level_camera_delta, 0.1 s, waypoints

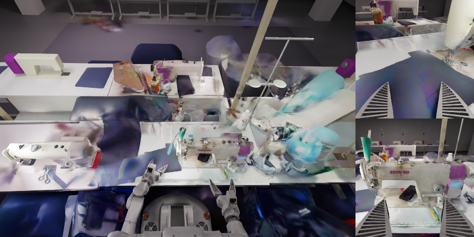R 283 1075 429, -2 37 93, 100 2 1, 119. L -102 1258 630, 29 49 82, 94 0 -33, 104. Camera 1279, 2 76 65, 100 -2 0

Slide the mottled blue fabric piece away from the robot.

L497506502499498500499
